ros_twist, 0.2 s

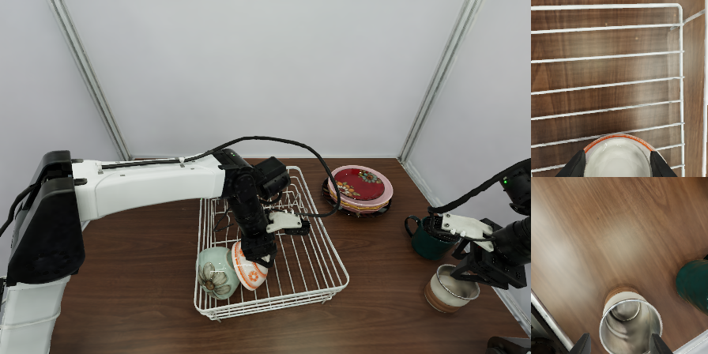R 166 -373 153, 23 21 -95, 84 -53 9, 43. L 229 0 93, -10 -29 -95, -99 -7 13, 48. Camera -87 5 582, 77 0 -63, 0 -100 0

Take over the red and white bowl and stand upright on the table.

right_twist: {linear: {x: 0.041, y: 0.124, z: 0.003}, angular: {x: 0.03, y: -0.44, z: 0.43}}
right_gripper: {position: 0.043}
left_twist: {linear: {x: 0.005, y: -0.005, z: 0.103}, angular: {x: -0.12, y: -0.03, z: 0.04}}
left_gripper: {position: 0.003}
